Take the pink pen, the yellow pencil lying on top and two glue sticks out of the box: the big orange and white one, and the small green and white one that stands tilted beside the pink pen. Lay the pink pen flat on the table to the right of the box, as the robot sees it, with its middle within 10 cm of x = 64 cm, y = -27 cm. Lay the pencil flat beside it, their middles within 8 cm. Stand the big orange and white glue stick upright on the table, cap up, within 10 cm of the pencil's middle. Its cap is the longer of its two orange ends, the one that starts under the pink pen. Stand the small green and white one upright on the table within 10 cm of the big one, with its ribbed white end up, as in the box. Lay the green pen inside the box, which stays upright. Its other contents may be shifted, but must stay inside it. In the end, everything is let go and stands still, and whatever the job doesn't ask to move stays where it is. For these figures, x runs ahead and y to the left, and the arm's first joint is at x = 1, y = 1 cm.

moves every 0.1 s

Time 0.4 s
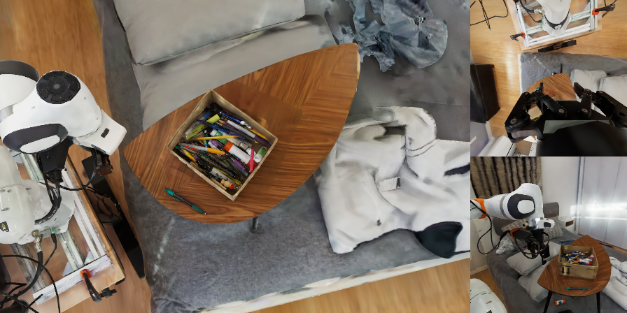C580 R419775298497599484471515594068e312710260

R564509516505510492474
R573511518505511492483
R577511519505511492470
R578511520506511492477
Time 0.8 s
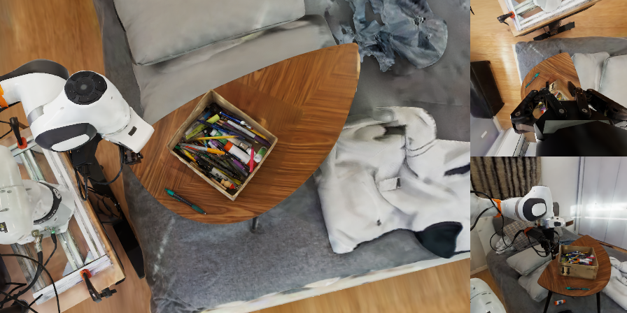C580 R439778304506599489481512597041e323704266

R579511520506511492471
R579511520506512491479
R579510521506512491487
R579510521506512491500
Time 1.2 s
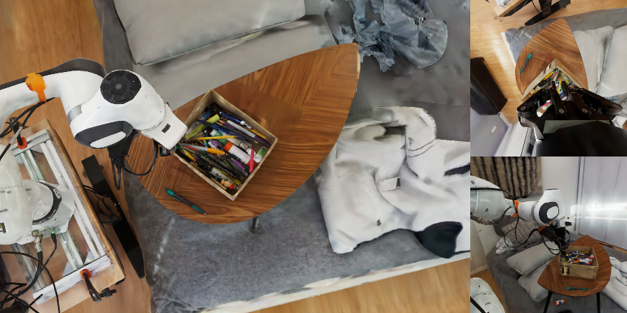C580 R461782310516599494492507599016e339699272

R577512520506511492500
R576514519506511492500
R565523515505509493500
R554531511503507495500
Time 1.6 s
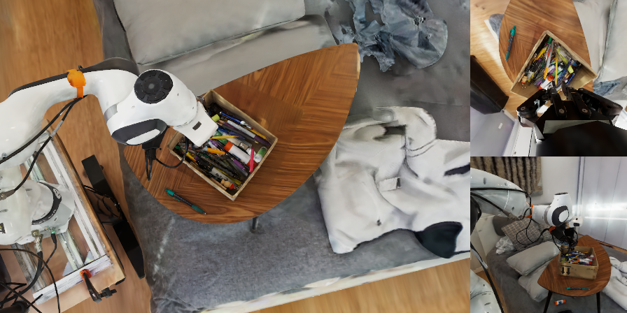C580 R482787316523597499501501600016e355698278

R537533506502505497500
R525531502501503498500
R515518499
R508507498
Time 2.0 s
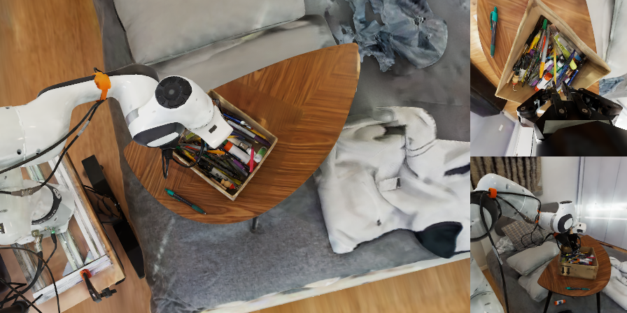C580 R488796317524597500503500600016e364699280

R504499497
R503496497
R502496497
R502496497
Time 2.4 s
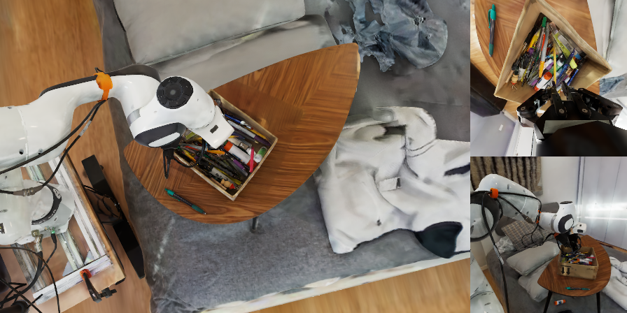C580 R489796318524597500504499600016e365699281

R501497497
R500498497
R499499498
R498499499
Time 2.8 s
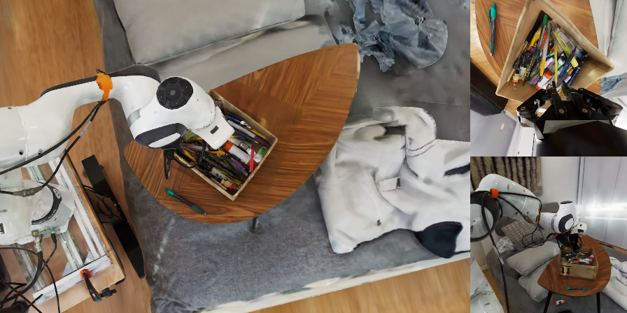C580 R490796317525597499504500600016e365699281

R498499500
R498499500
R498500500
R498501499
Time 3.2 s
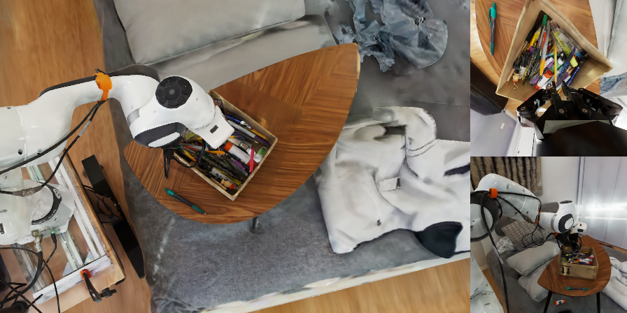C580 R490796317526597499504500600016e365699281

R498501499
R498501499
R498501499
R498501500
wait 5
R502507500
R504514500
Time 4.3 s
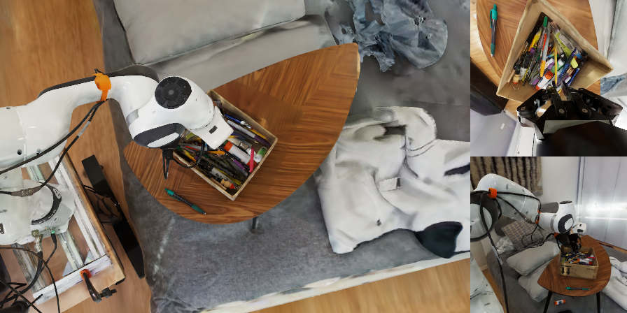C580 R489796317525597499504500600016e365699281

R507521500
R510526500
R512528500
R513527500
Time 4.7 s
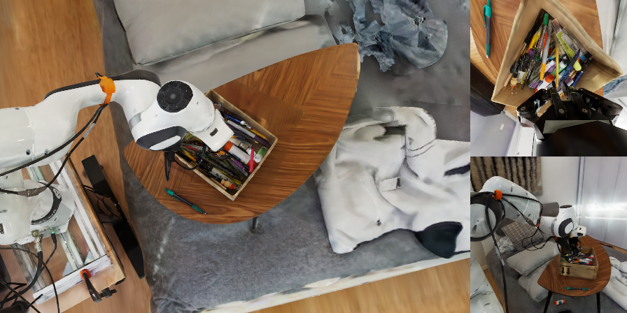C580 R490802316526597499504500600016e367699281

R512523500
R511519500
R509513500
R508508500
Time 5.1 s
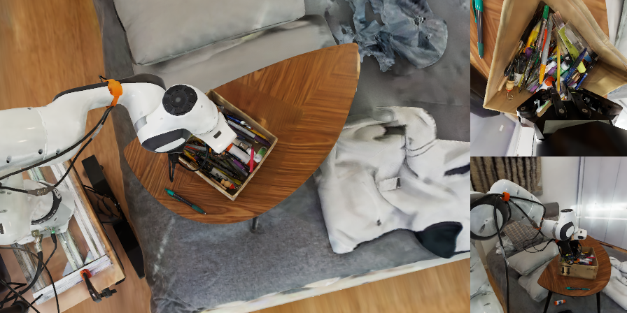C580 R491807316525597499504500600016e370700282

R507505500
R506503500
R506503500
R506503500
R506503500
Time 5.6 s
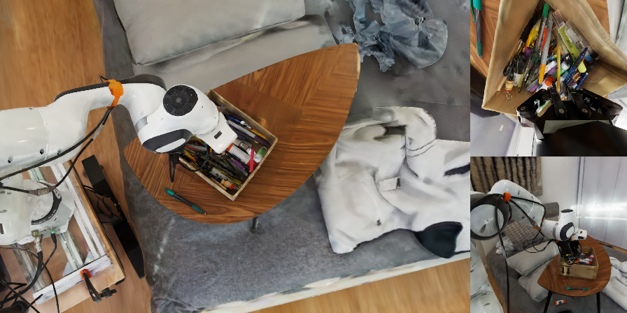C580 R492807316526597499504500600016e371700282

R505503500
R505502501500499500484
R504501501500499500484
R503501502500499501487
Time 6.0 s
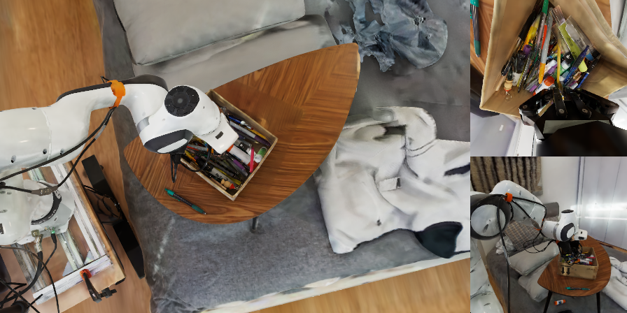C580 R493808316526597499504500600005e372701282

R502500500500499501495
R501500500500499501495
R501500500500499501495
R502498500500499499495
